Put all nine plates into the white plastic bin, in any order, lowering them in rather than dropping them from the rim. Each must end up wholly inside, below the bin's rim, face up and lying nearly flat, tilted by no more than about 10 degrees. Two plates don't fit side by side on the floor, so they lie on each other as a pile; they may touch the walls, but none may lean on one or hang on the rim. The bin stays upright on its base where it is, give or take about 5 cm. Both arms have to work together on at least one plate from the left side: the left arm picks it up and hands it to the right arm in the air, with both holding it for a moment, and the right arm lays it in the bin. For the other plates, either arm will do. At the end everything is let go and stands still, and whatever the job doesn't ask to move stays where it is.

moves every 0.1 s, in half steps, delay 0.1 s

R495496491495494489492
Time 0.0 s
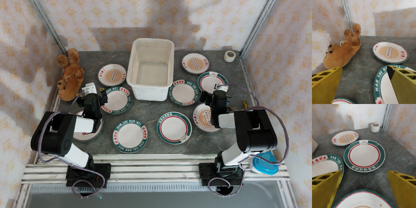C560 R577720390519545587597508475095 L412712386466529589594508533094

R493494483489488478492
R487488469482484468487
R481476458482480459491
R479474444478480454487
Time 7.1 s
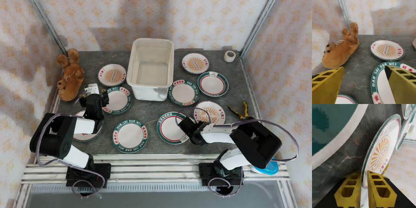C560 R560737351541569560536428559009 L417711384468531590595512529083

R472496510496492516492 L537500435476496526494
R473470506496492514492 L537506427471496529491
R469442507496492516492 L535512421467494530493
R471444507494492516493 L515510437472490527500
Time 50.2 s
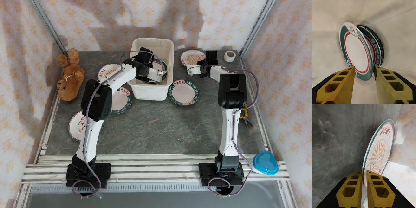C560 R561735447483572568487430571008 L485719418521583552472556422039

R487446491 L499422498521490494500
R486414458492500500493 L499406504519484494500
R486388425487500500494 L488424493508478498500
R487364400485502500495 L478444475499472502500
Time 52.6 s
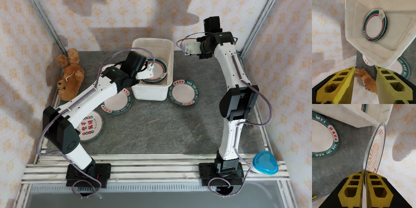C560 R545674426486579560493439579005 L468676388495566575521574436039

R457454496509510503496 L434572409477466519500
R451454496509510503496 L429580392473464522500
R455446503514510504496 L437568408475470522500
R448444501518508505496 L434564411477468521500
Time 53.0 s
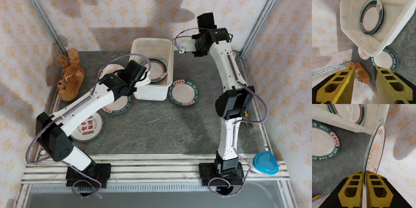C560 R538673424487580558493441580005 L464679378488568572530572437039

R446446499518508505496 L429570406478466523500
R439450497520508505496 L423578393476464524500
R451450502520508505496 L431566408476470526500
R446454501523506506496 L427564409478468525500
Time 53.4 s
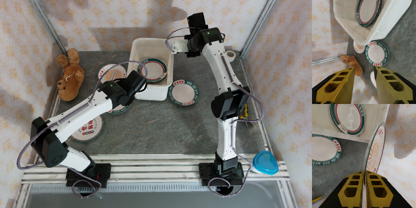C560 R529672421487580558492440580005 L459684368481571568540569439039

R444456500524508505496 L423566408481466527500
R435460498524508505496 L417574395479464527500
R444454502527508507496 L422560412479470529500
R440446503530506510496 L421556415481470528500
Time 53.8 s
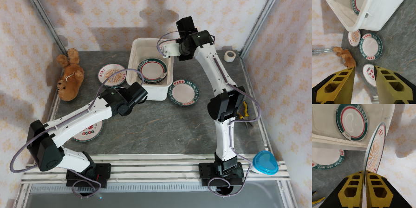C560 R520675417488581557489442581005 L455691359475574563549566443039

R439446505534506511496 L418558412484468530500
R434444501537506512496 L412566399482466532500
R449432503535508513496 L419552417483474534500
R445420497538506516496 L415548423485472534500
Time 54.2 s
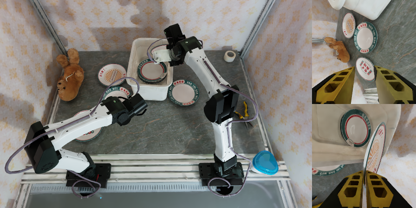C560 R511681416488581557485441580005 L451698350468576557556563447039

R444422494536506516496 L412550422484472532500
R440428495538508516496 L408556414483472534500
R435426492538506516496 L408562414483472534500
R438420495539506518496 L410558422482474532500
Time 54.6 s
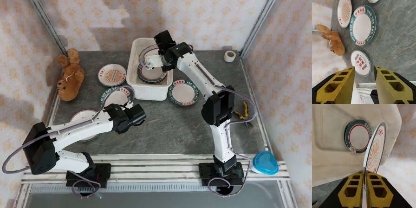C560 R502685412488580558482440578005 L445706343462576553563563454039

R448416501539508518496 L414552427482478532500
R467412508537510518496 L426536438484482530500
R478412511537512518496 L433530449486486529500
R483416513535512519496 L438526458486490529500
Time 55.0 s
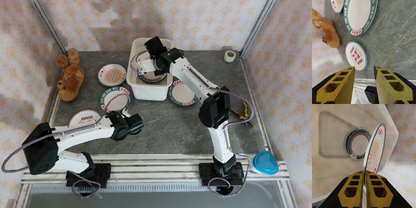C560 R495686409486578561480438576005 L440713337457577548566563459039

R484418511532510518496 L439526462486492529500
R484414509533510520496 L441522463486494529500
R484412511531510520496 L442518465486494529500
R484414509531510520496 L442516465484494530500
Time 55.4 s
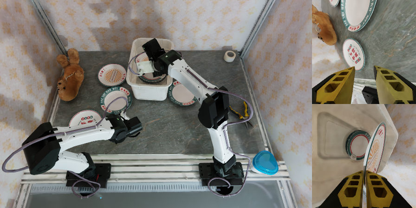C560 R493687409487578562480437575005 L439717336456577547567562460039

R486412510531510520496 L442516465484494530500
R484412511530508518496 L442516465484494532500
R486414510530508518496 L440512466484494532500
R489414512530510518496 L442508467484496532500
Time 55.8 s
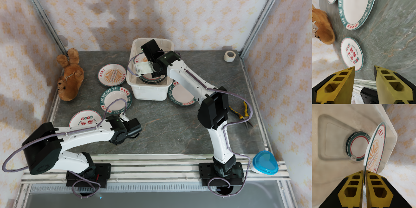C560 R492687408486577562480437575005 L438720335457577546568562461039

R491414513530510518496 L443504469482496532500
R493414512528510519496 L445502468483496534500
R493416512528510519496 L445500468483496534500
R493416512528510519496 L444500466483498534500
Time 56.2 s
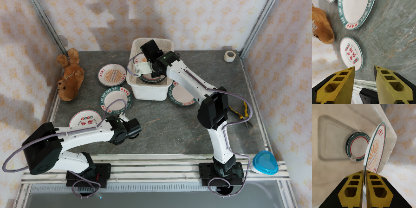C560 R492687408487577563481436574005 L438720335457577546569561462039

R495418512527508519496 L445500468483498534500
R495422512524506518496 L447496470482500532500
R495436512519504515496 L455490476485500527500
R493464512513502509496 L463486480490500522500
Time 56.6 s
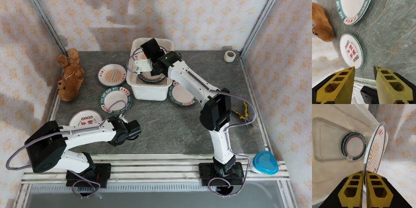C560 R492677409485569570487428568005 L435722334451576543566564460039

R492492509506500505496 L468488482491500519500
R493510506 L473490487492500517500
R494514502 L481492491495502512500
R496516501 L488494493496502507500
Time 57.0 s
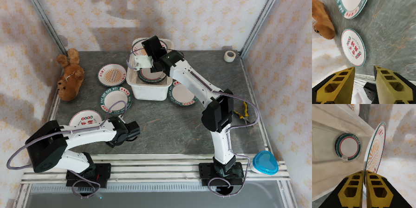C560 R491674410483566573490425565005 L432721332446574540562567458039

R496516499 L493496498
R496514501 L498496499
R496512501
R496512501
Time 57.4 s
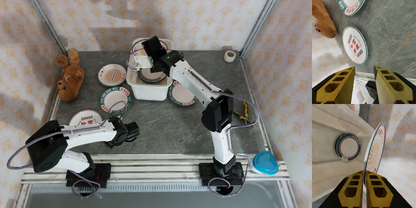C560 R491675410483566573490425565005 L431720331445573539560568458039

R496512501
R496512501
R496510501
R496510501
R496510501
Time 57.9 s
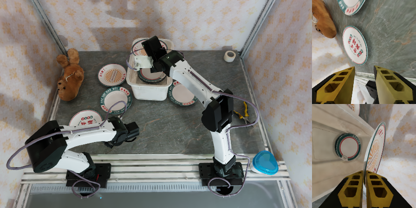C560 R491675410483566573490425565005 L431720331445574540560568457039

R496510501
R498510501
R498508501
R498506501
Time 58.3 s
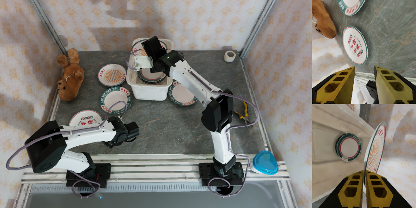C560 R491676410483567573490426566005 L431720331445574540560568457039

R500504500
hold
hold
hold
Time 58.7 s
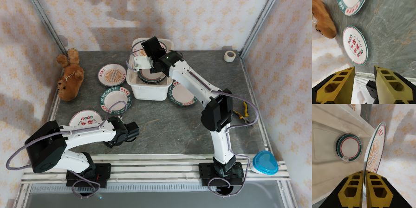C560 R491676410483567572489426566005 L431720331445574540560568457039

R502520508495500497496 L495512504
R502540514491500497496 L487522506
R502568522486502496496 L484532509
R502582527484502496496 L485536513
R508574529487504500496 L492532517505502496500
